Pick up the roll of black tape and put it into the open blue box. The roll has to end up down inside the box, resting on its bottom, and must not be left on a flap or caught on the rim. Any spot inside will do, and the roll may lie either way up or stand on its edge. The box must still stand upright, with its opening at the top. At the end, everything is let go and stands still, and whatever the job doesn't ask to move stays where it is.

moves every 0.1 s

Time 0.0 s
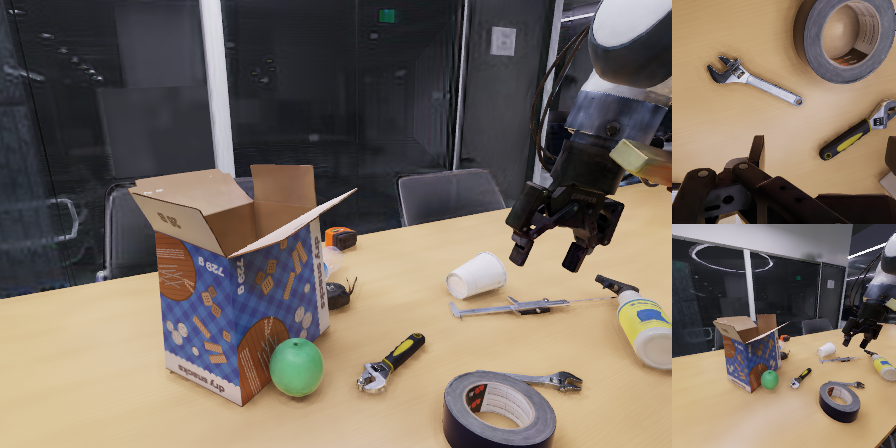C516 R568556376474597506407477472089e621455264

R497510495502499499471
R494520490505497498471
R491532484508495496474
R489540479511494495484
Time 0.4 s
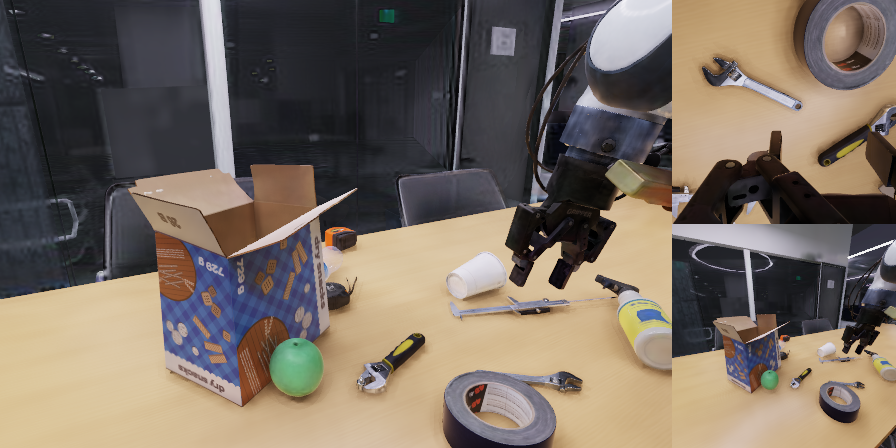C516 R565562374476597509407480469063e620455264

R491538479511494495494
R493535479512494495500
R495529482512494495500
R496524484512495496500
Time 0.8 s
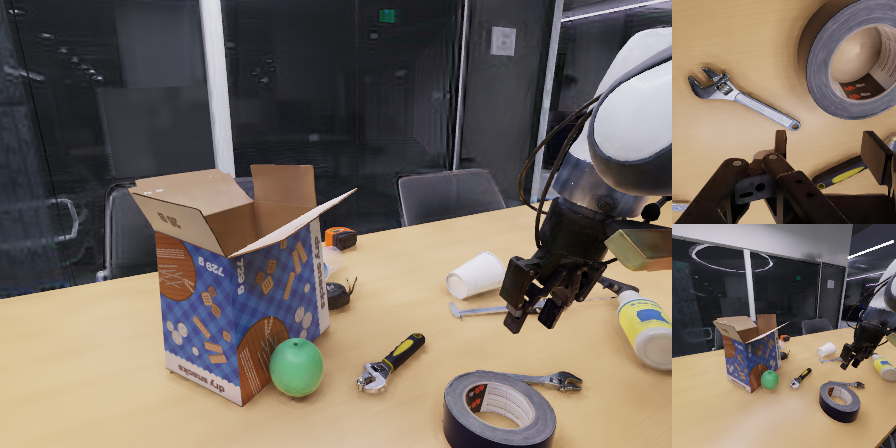C516 R562573368480596517409488461060e619455263

R497519486510496497500
R499512490508498498500
R499509492507498498500
R499507494508498498500
